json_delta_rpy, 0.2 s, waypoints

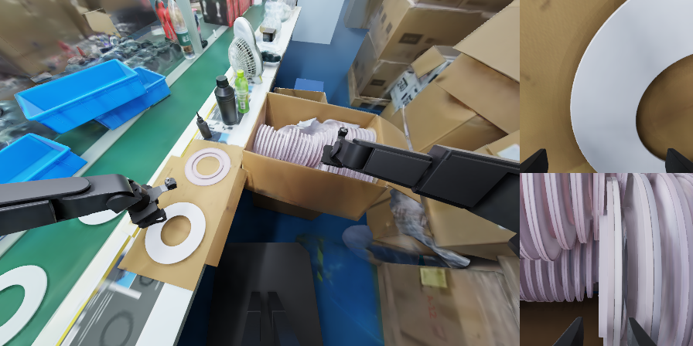R 566 -266 42, 40 -11 -91, -27 -96 0, 25. L 351 361 60, 0 0 -100, -77 -64 0, 69. Base. Camera 218 25 543, 50 0 -87, 0 -100 0

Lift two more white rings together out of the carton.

{"right": {"position": {"x": 4.0, "y": 0.4, "z": -3.7}, "grip": 0.26}, "left": {"position": {"x": -0.1, "y": 0.0, "z": -0.1}, "grip": 0.70}}
